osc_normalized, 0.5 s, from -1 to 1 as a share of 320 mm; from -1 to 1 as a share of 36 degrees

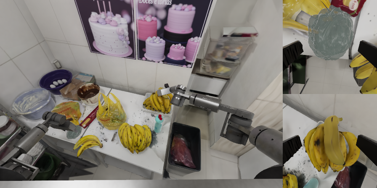R 804 -188 280, 62 19 -77, 29 -96 -1, 95. L 564 567 86, 17 -3 -99, -17 -99 0, 96. Base. Camera 61 -1 1087, 66 0 -75, -1 -100 0

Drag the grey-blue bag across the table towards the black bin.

[0.000, 0.000, 0.000, 0.000, 0.000, 0.000, -1.00, 0.013, -0.007, -0.073, -0.010, -0.013, 0.004, -1.00, 0.000, 0.000, 0.000]
